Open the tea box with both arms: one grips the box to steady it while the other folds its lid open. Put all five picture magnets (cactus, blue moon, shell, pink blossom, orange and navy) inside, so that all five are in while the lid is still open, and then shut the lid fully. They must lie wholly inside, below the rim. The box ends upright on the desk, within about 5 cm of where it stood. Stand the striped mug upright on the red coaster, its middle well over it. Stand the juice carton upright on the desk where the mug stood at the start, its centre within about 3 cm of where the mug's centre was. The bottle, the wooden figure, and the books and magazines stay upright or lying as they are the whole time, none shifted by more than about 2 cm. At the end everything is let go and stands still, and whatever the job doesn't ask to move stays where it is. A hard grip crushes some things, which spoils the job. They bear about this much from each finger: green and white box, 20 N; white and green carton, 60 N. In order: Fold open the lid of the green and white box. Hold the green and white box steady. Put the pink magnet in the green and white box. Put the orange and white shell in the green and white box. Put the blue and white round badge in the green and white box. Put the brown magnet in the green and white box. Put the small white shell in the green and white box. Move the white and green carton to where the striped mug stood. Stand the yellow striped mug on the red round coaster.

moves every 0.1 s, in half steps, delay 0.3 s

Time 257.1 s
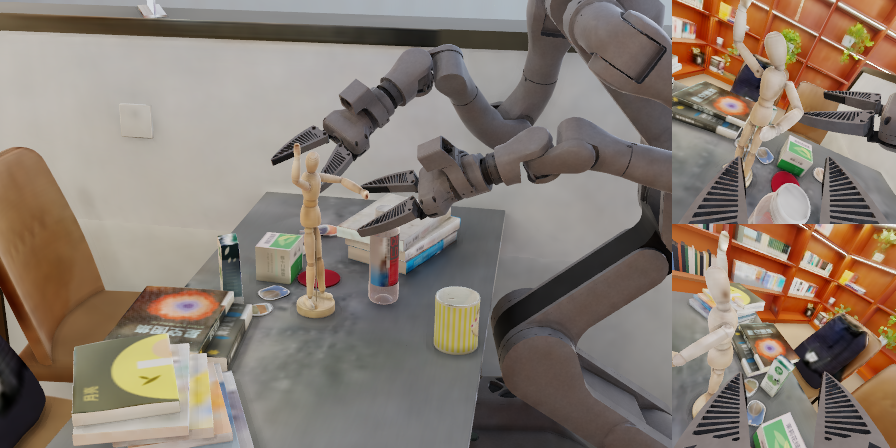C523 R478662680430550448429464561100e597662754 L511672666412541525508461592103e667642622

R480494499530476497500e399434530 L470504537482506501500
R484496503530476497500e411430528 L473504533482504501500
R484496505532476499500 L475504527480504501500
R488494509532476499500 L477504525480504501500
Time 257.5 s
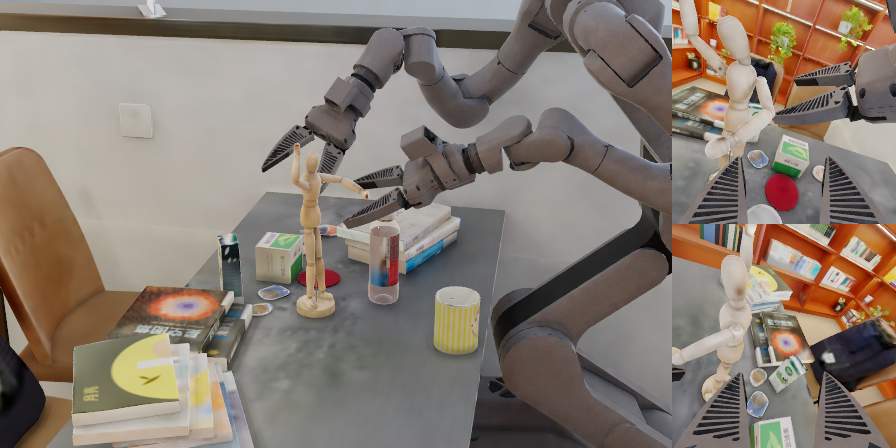C523 R477664675445564446416460537100e574652762 L505673675413544524511471595103e654652623

R489492513530476501500 L475504525480504503500
R491494514530474503500e439414531 L477506521480502503500
R495498514530472501500e443410530 L479508519480502501500
R483488523528474505500 L479508519482502501500
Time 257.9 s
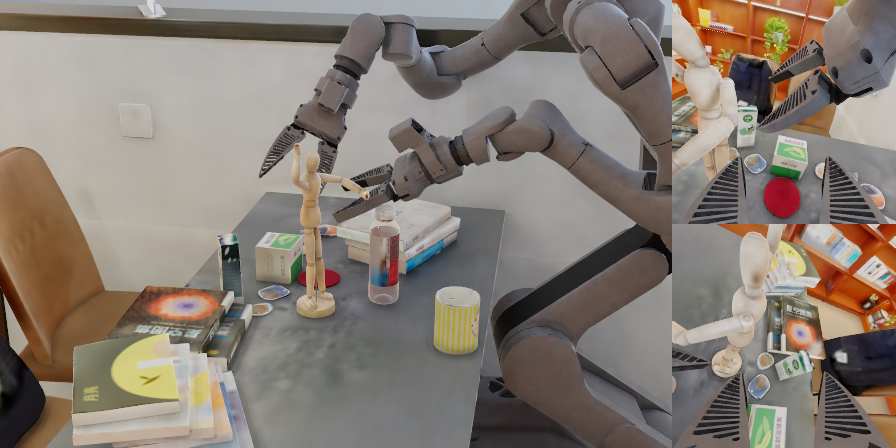C523 R476666676456577453411457513100e559638767 L501674681414547520514484598103e642659625

R489492521528472505500 L477508519482502501500
R499500518526470503500 L479514517480502501500
R497500518526470503500e471426515 L477516517480502501500
R499504520526470501500e473422515 L477518517480502499500
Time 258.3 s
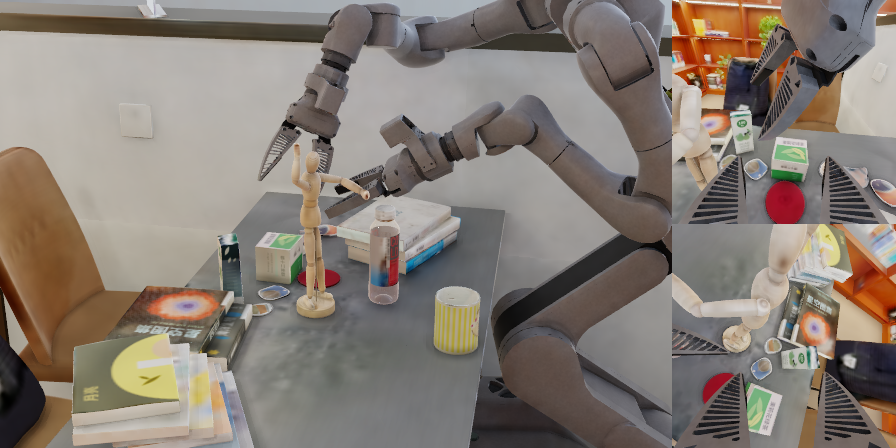C523 R477668678465586462411457486100e549623771 L497676686414548516516497599103e631663628

R489490522524470503500 L477518517480502499500
R495498522522468501500 L477528515484502497500
R505508518522466499500 L477540513488500495500
R505514520522466497500e484444499 L477544513488500495500
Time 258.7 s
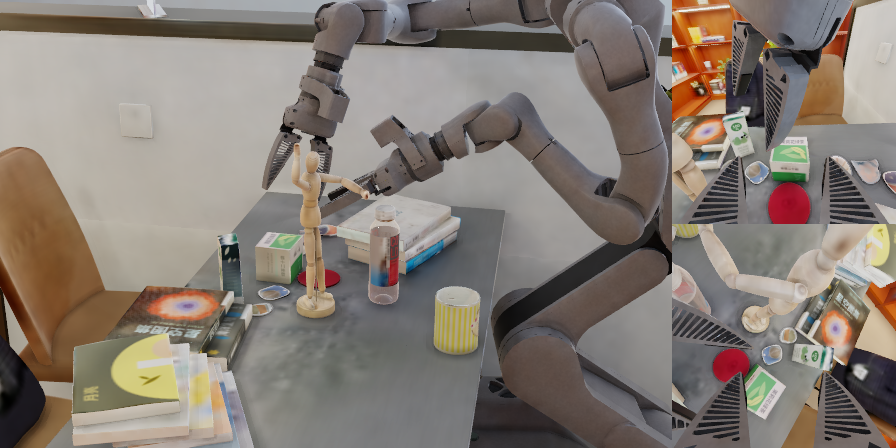C523 R478670682472592472416463460100e544612773 L493679690414551510518510598103e621665631

R503514518522464497500e482438495 L477546515488500495500
R493504516518464499500 L482550511496498494500
R499512514518464497500 L486552507506496494500
R507528518520466495500 L490554506512496491500
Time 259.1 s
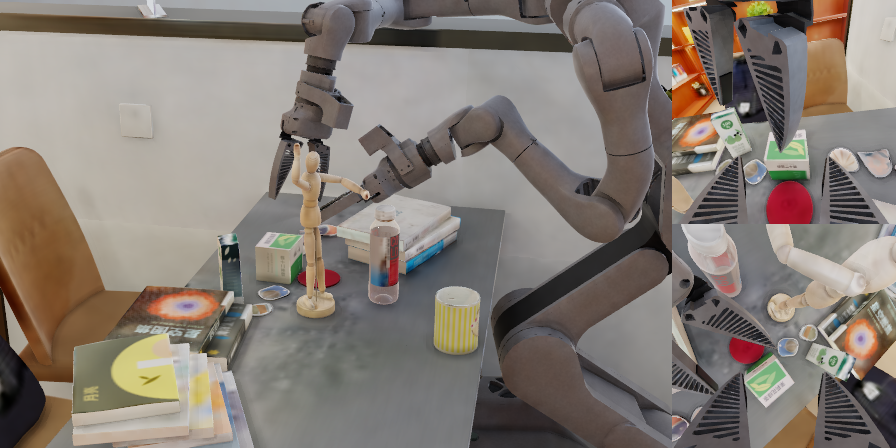C523 R480674686481596482428473436100e541604772 L489688693416555506519518596103e614665635

R505530516520466495500e485464471 L494558508512496489500
R503538516518464493500e484468465 L492550508514498495500
R494536508514464493500 L490542510516500501500
R498526502508478496500 L496528506510502502500
